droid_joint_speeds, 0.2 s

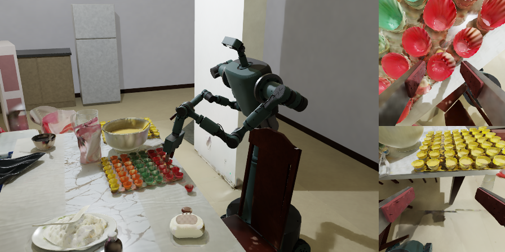R joints 93 -85 69 134 -20 -63 -157, 328 -411 71, 80 1 -60, -3 -100 -5, 86. L joints -142 -117 124 -80 3 103 2, 512 89 45, 20 -20 -96, -68 -73 1, 47. Camera 976 1677 827, -32 -88 -34, -94 34 0

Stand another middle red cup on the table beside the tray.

[0.00, 0.00, 0.00, 0.00, 0.00, 0.00, 0.00, 0.00, 0.05, 0.03, 0.00, 0.03, 0.00, -0.08, 0.02, 0.47]
